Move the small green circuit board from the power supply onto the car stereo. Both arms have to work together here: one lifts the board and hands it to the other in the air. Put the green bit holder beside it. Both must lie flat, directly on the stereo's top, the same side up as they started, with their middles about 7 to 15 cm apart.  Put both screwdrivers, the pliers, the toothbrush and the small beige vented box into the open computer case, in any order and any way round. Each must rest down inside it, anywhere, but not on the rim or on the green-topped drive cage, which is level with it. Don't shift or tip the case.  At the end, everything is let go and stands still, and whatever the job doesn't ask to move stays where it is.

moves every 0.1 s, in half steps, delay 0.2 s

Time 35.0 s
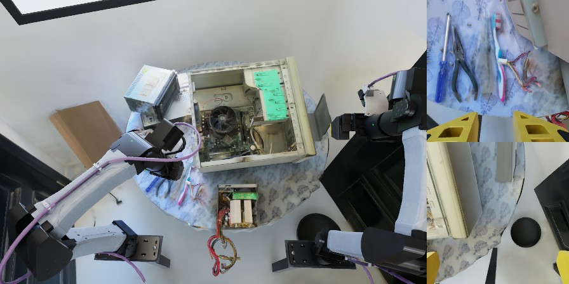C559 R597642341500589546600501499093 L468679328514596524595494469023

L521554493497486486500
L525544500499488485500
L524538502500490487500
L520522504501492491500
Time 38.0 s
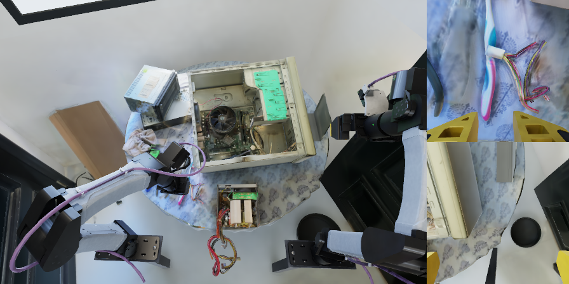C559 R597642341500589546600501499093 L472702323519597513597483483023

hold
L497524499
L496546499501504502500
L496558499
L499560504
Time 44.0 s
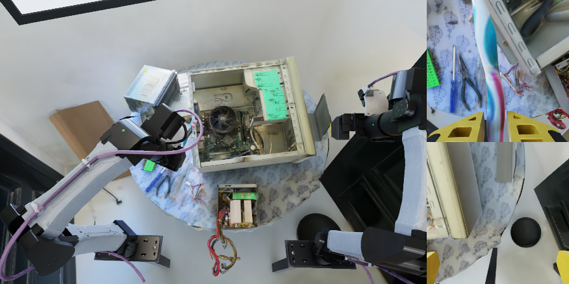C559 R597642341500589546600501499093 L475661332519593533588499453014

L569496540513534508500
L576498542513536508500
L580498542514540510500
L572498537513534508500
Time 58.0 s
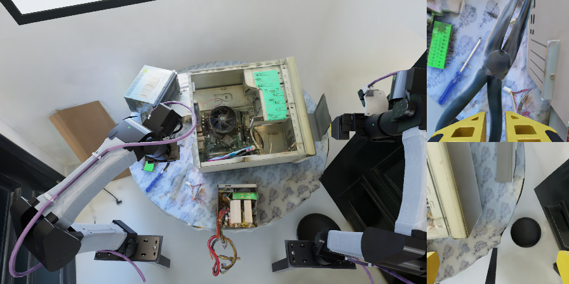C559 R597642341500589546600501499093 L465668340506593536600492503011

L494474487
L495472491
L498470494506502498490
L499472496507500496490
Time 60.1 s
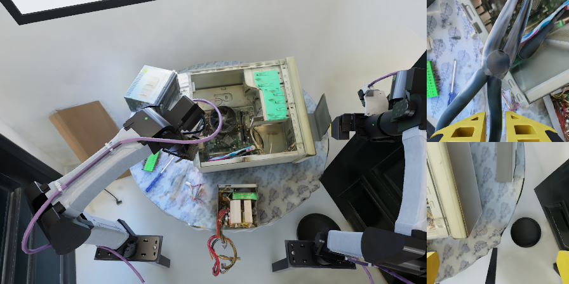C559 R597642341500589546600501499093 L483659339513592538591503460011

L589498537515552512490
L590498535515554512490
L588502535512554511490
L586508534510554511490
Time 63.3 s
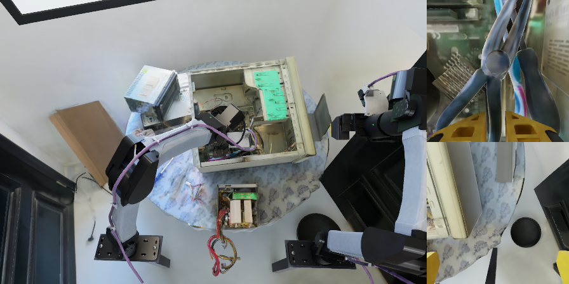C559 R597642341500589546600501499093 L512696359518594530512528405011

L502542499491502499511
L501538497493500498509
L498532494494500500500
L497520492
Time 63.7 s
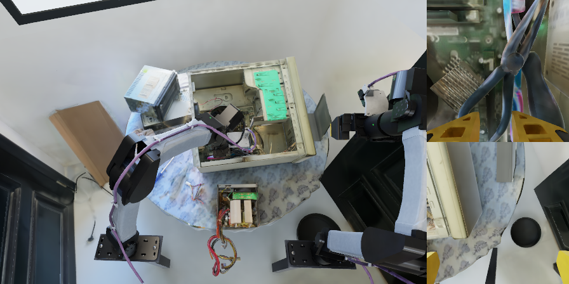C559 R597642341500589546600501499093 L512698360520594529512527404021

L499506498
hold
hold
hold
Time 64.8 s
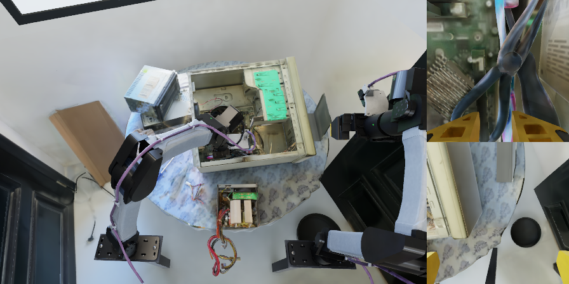C559 R597642341500589546600501499093 L512699359519595525512524404021

L480332448506462481500
L472344450504454480500
L453366450502450480500
L434382455500446481500
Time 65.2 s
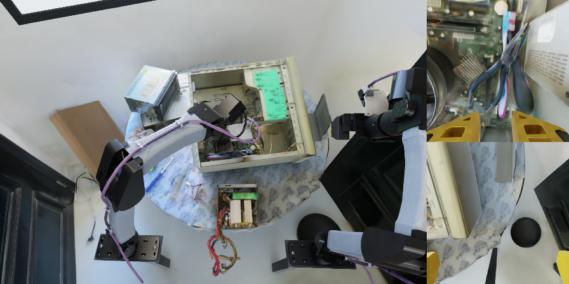C559 R597642341500589546600501499093 L513678354524592529524523406021

L410410459497450484500
L397438464494454487500
L392466467490460491500
L393482471489464493500
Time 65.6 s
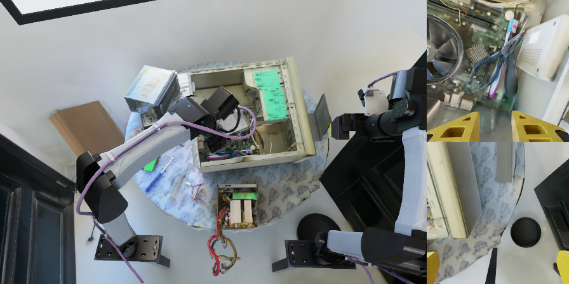C559 R597642341500589546600501499093 L506664349528590534546518413021

L397486470489468491500
L400486467488472489500
L428482470492480490500
L432482468492482490500
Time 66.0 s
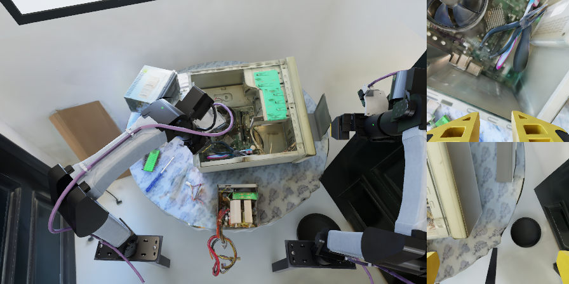C559 R597642341500589546600501499093 L490664347523591533562513422021

L428486468490482491500
L410492465488478489500
L432486468493484492500
L436494463493486492500
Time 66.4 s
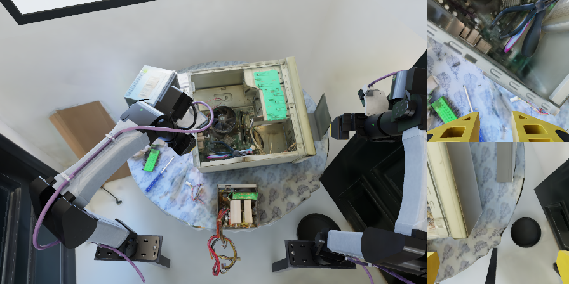C559 R597642341500589546600501499093 L479664347524592532571506429021

L434502461491486492500
L417512461487482494500
L420522464489484498505
L432536462489488499505
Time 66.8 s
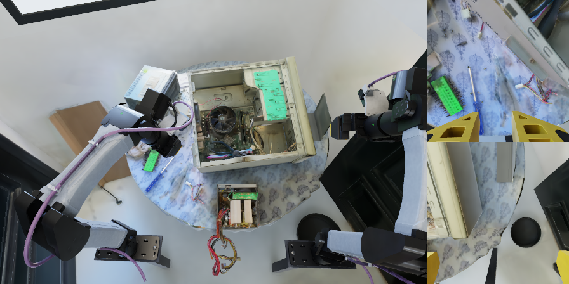C559 R597642341500589546600501499093 L467666345523593530579500438021

L442548461488492502500
L454556469492494503500
L466558480498498505500
L475560488502500506500
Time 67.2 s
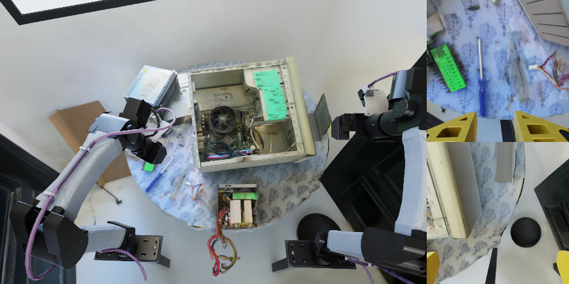C559 R597642341500589546600501499093 L454675341519596523585496447025

L485530499508502504500
L484532503508500506500
L483536506507500508500
L479550501503500509500
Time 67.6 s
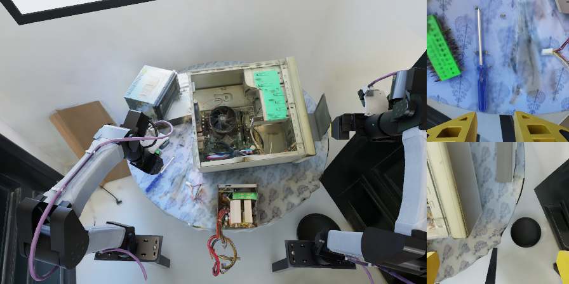C559 R597642341500589546600501499093 L451686337516597517586494449025

L480546503504500511500
L484530508505500509500
L486522507505500509500
L486520507505500509500
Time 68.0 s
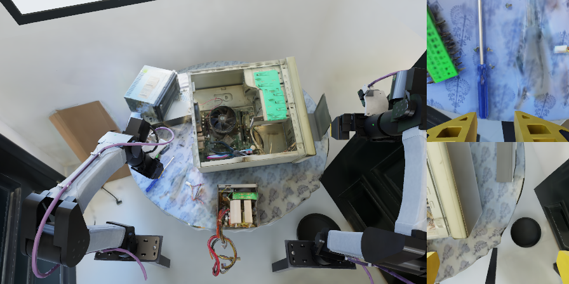C559 R597642341500589546600501499093 L449694336515598515586495449025

L484522503503500509500
L484520501501500510500
L484516501503500509500
L485516501503500509500
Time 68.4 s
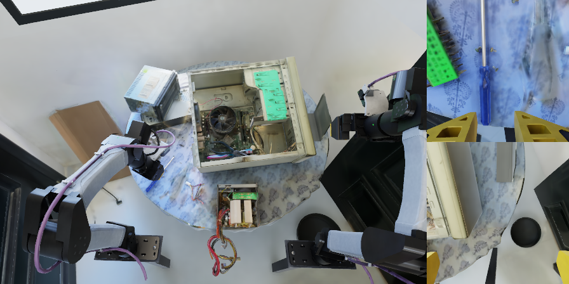C559 R597642341500589546600501499093 L448698336513598515586496450025

L485516499501500510500
L485516501501500508500
L487510500503500508500
L487504500503500508500
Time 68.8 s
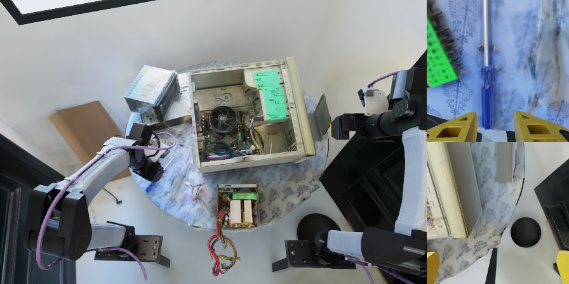C559 R597642341500589546600501499093 L448701336512598515587497450025

L489500499503500508500
L490498501503500508500
L489498499503500508500
L489498499502500506500
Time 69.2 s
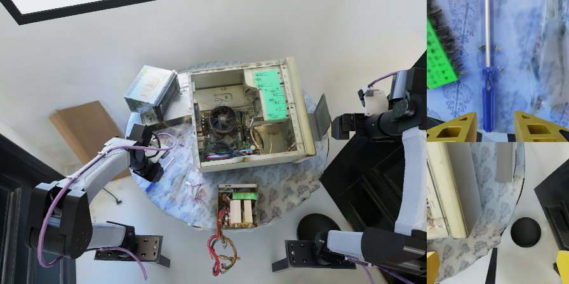C559 R597642341500589546600501499093 L447702336511598515587498450025

L493498498
L495498498
L497498499
L497496499
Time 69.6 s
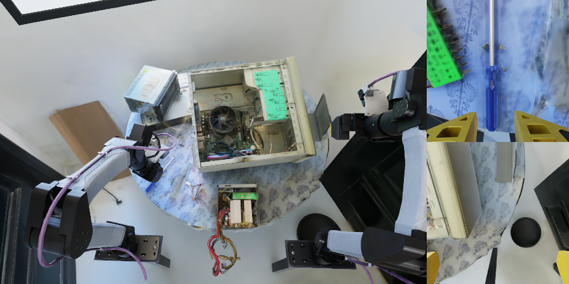C559 R597642341500589546600501499093 L446703337509598515587500450025

L500496500
L500496500
L500496500
L500496500
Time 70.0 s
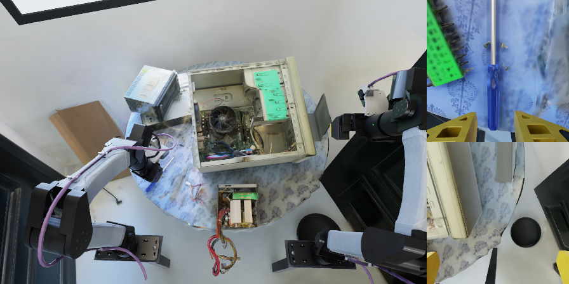C559 R597642341500589546600501499093 L446703337508599515587500450025

L500496500
hold
hold
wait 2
L499522496500502500500
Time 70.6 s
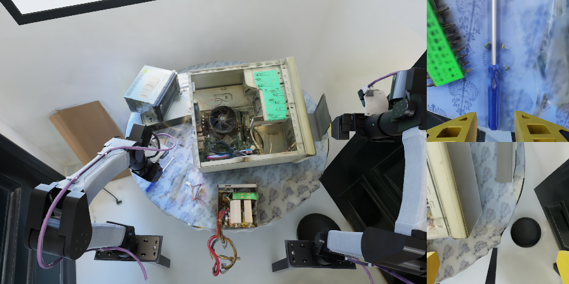C559 R597642341500589546600501499093 L446702337508598516587501450025

L497546497500504500500
L497558497500506500500
L498556507
L501550515
L503546516
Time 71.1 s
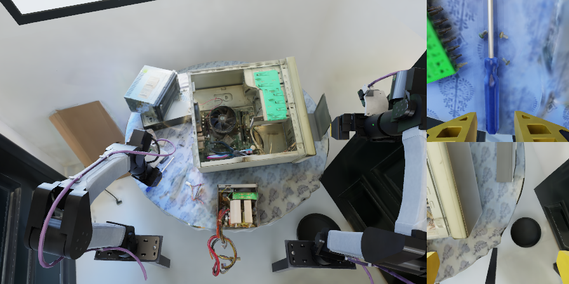C559 R597642341500589546600501499093 L445708334508599514586500449025

L505538513
L505532513
L503524509
L503520508
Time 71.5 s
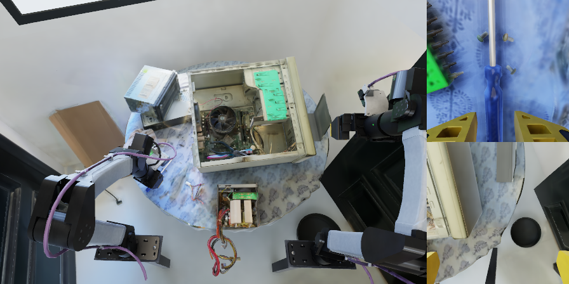C559 R597642341500589546600501499093 L444713335508599515586501448025

L504516505
L503516501
L502516499496500499494
L502516499496500499494
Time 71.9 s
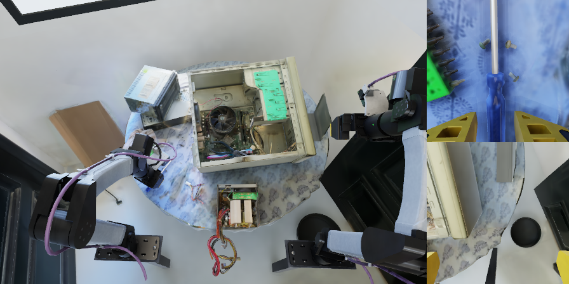C559 R597642341500589546600501499093 L445714336508598517585502448025

L502512499496500501488
L502506499498500501489
L501502502500500500491
L503502501500500500492
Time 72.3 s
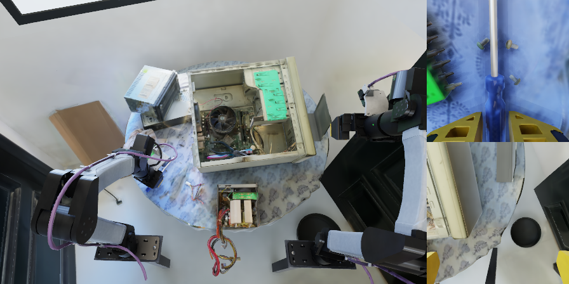C559 R597642341500589546600501499093 L445716336508599515585501448016

L503502501500500500495
L501502502500500500495
L501476502500500500504
L501450502
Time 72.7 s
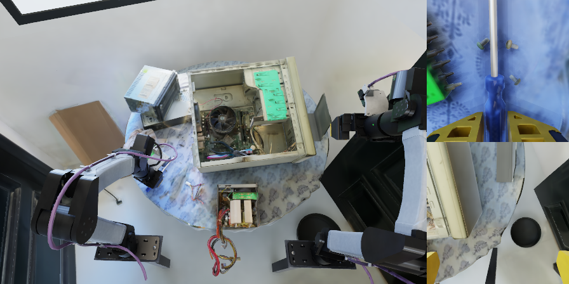C559 R597642341500589546600501499093 L445716336508599515585501448014

L503418501
L503390503503500497500
L513368500508500491500
L518360492508500487500
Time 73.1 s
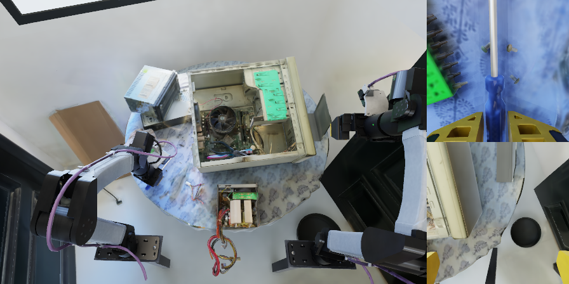C559 R597642341500589546600501499093 L445711338508598516585501448015

L528356484508500480500
L534354482509500476500
L536352481507502477500
L540352480505504477500
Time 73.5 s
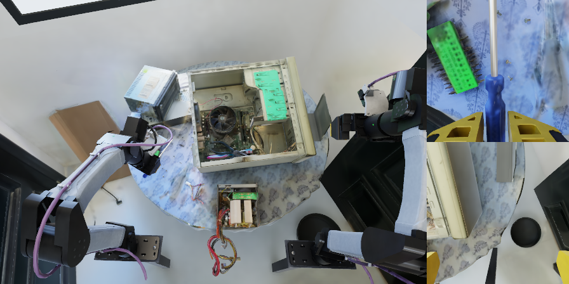C559 R597642341500589546600501499093 L447691342513596525585502448015

L536368477500508483500
L533384472497510486500
L521426468492506490500
L514462468489504493500
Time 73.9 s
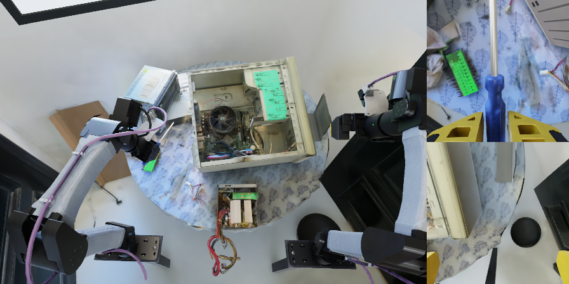C559 R597642341500589546600501499093 L452670344521592532584499446015

L508488468488502496500
L508490474490502495500
L507484478496502495500
L509482482496502495500
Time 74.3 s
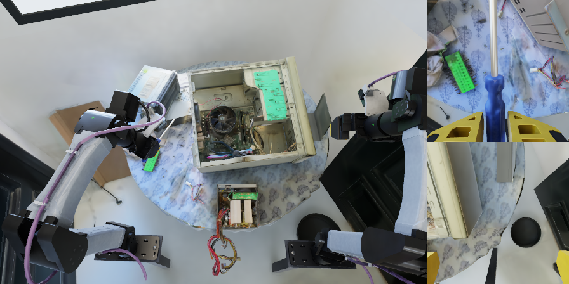C559 R597642341500589546600501499093 L453665342523593530583497445015

L507482485
L506484492
L502490495
L501494496
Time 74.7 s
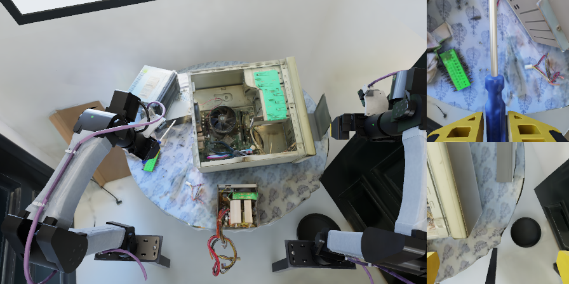C559 R597642341500589546600501499093 L454664341524593527583495444015

L499494498
L500494500
L500494500
L500494500
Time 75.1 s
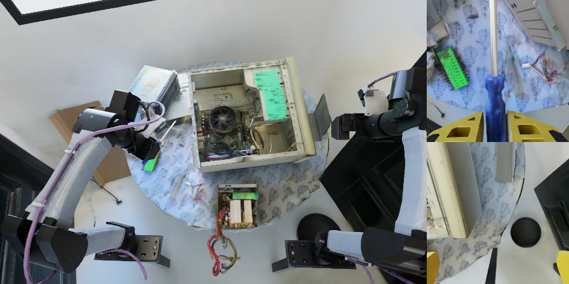C559 R597642341500589546600501499093 L454664340525593526583494444015

hold
hold
hold
hold
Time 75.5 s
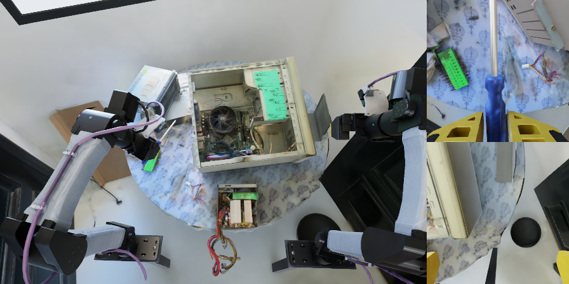C559 R597642341500589546600501499093 L454663340525593527583494444015

L530498507505508502500
L558494510508518506500
L553494513508516506500
L553496526510514509500
L558502535510514511500
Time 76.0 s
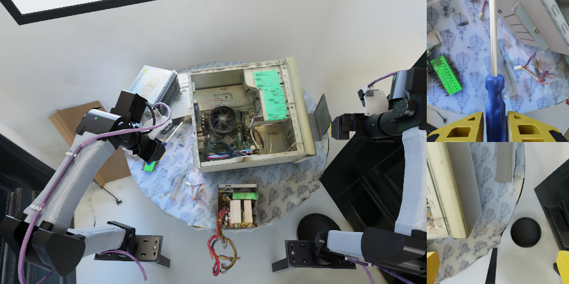C559 R597642341500589546600501499093 L461662338528592526578494437015

L574504538513520514500
L583502539515522514500
L583500544519520512500
L583498546519520512500
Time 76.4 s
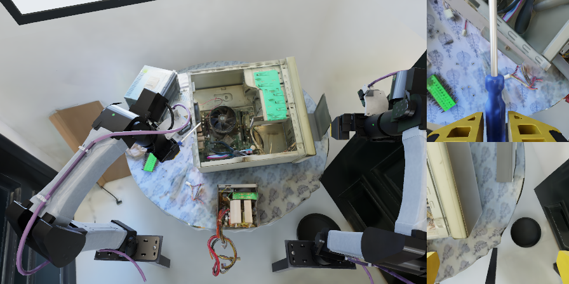C559 R597642341500589546600501499093 L472660338529592525569498427015

L583500546519520512500
L585500545519520512500
L585502545522522514500
L587506544522526514500
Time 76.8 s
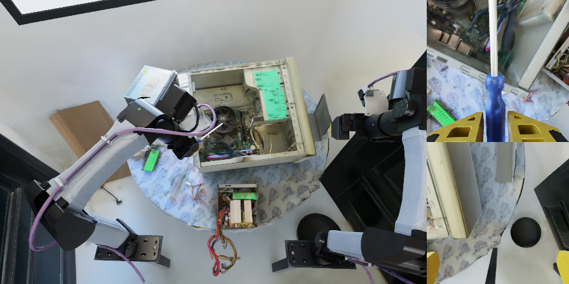C559 R597642341500589546600501499093 L486658340529592526558505418015

L588510546520528516500
L581514546520526516500
L569540548517530519500
L557566548514534523500
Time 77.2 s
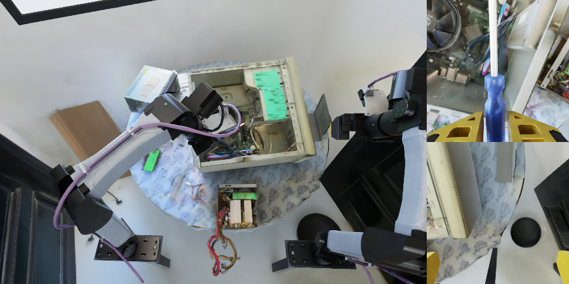C559 R597642341500589546600501499093 L501656342529591529545513412015

L540564548513528519500
L528574550510526518500
L517580549512526517500
L509598550508528518500
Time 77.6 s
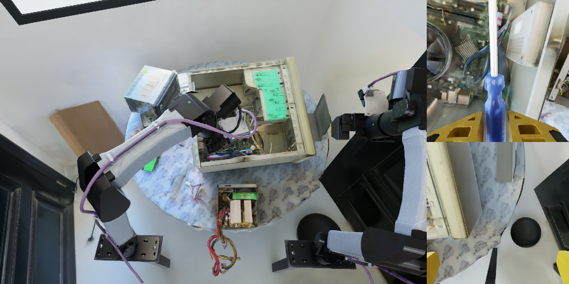C559 R597642341500589546600501499093 L508663345526593526531518406015

L502620548505524520500
L499628551504520518500
L498612549505516513500
L502604548505512509500
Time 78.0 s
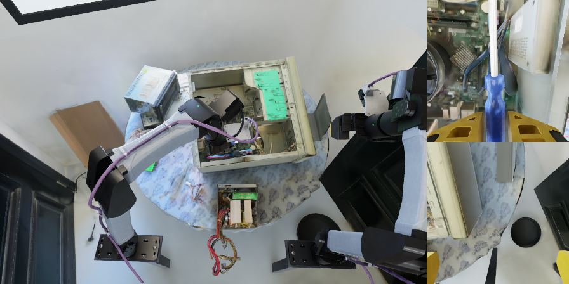C559 R597642341500589546600501499093 L510673348524594525517521404015

L502598544506508506500
L499598540506504504500
L497586535504502505500
L496576533504502505500
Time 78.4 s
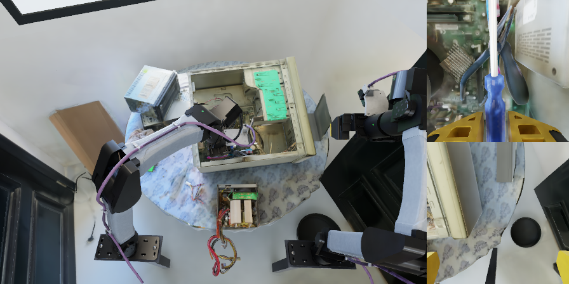C559 R597642341500589546600501499093 L510684352522594524512522403015

L498570530
L495570527
L491570524500500506500
L491568522500500506500
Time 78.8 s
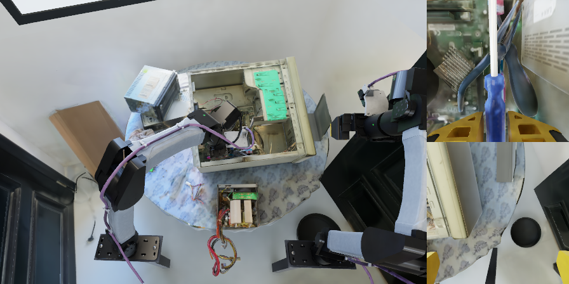C559 R597642341500589546600501499093 L510690354523594526511524404015

L489562518500500506500
L489560518500500506500
L489562518500500506500
L489564518498500507500
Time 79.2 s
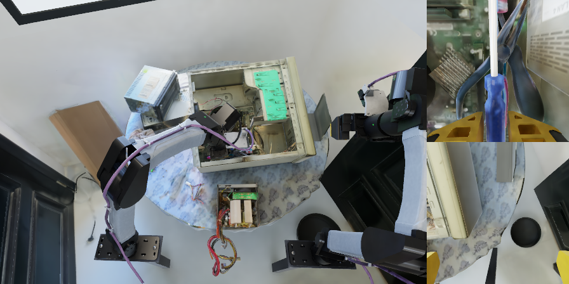C559 R597642341500589546600501499093 L510693356523594526512524404015

L488560515498500507500
L487556513498500507500
L487550511498500507500
L487548511498500507500
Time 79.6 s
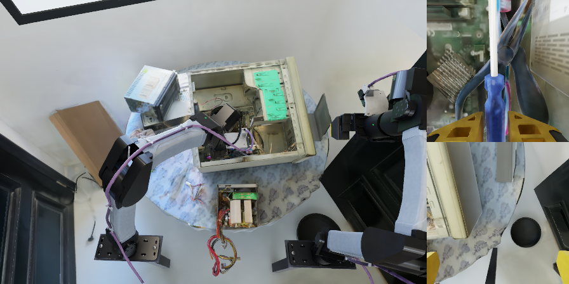C559 R597642341500589546600501499093 L511695357523594527512524404015

L487548511498500507514
L487548511498502507511
L488542508498500507507
L492526503
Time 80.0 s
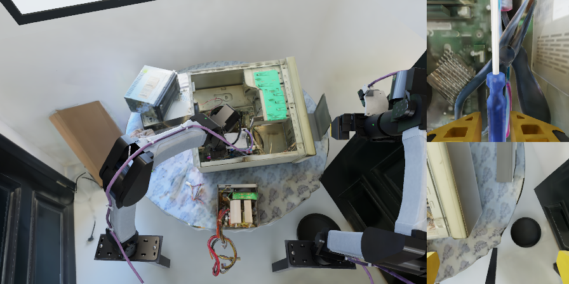C559 R597642341500589546600501499093 L510697357523594527512524404022

L496510501
hold
hold
hold
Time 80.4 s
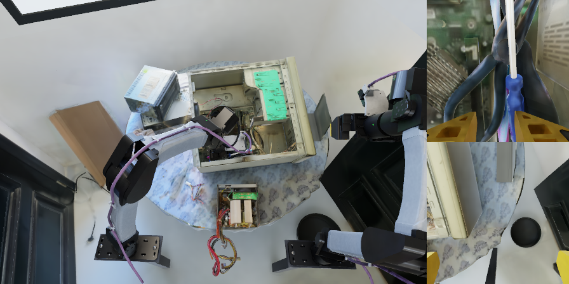C559 R597642341500589546600501499093 L509701358521594525511523403026

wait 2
L499468490
L498438482
L496404470
L495370466501496497500
L497342461505484490500
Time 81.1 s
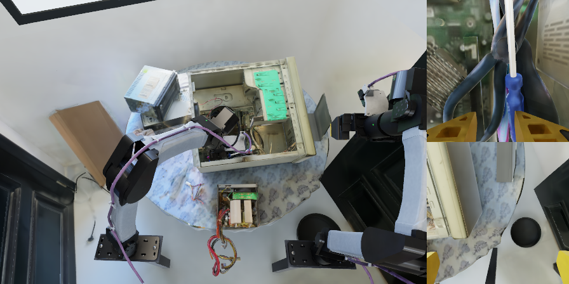C559 R597642341500589546600501499093 L509701357520595525511523403026

L491334456505472484500
L482342453504460480500
L474356454501454478500
L455374454502450476500
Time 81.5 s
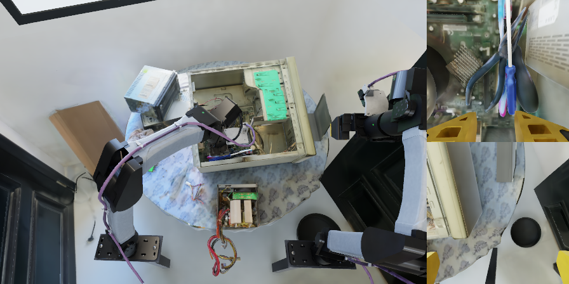C559 R597642341500589546600501499093 L510682354524593529517525405026

L436386454504450473500
L414416458504456475513
L400448460503464478513
L399474469504470482508
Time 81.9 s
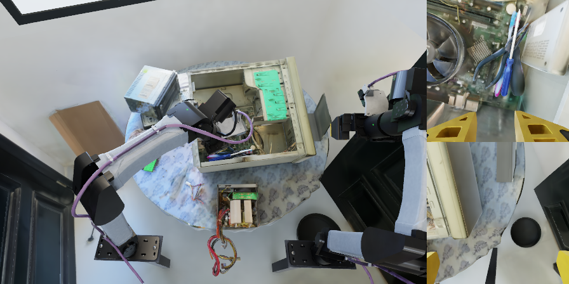C559 R597642341500589546600501499093 L505666349528589536539524411028

L408484483506472481511
L418482490511478477510
L425478492514480474505
L428484495516480471511
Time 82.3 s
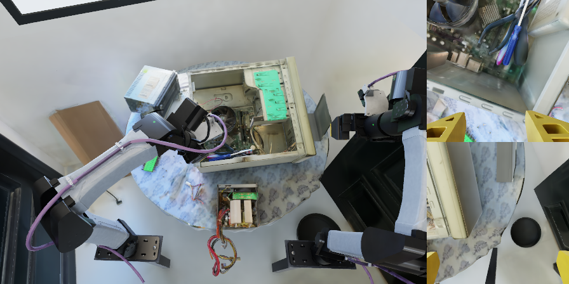C559 R597642341500589546600501499093 L488665343526588540553522418045

L433488495516482471511
L436496499516482471506
L442504503516480471506
L448510507516480471506
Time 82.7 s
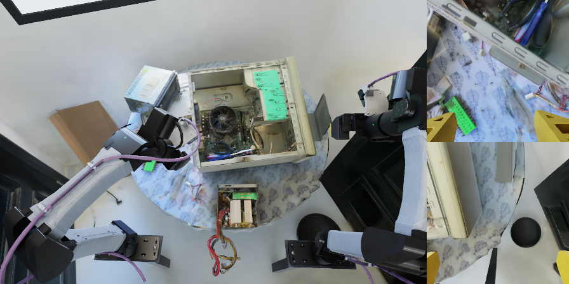C559 R597642341500589546600501499093 L472668342525585547565520427058

L451514512516480473500
L456518519516478473500
L462522524517476475500
L469520526517478475500
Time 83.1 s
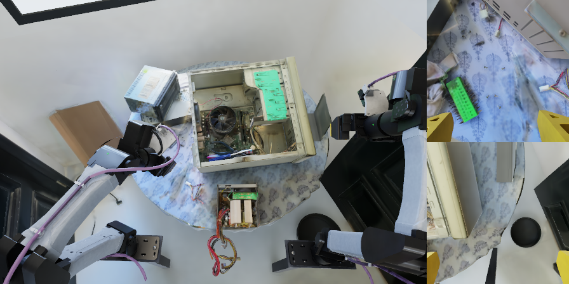C559 R597642341500589546600501499093 L459676341524582552577516438063

L472522529517474475507
L469522534519472475507
L472520535519472476500
L472518537519472476505
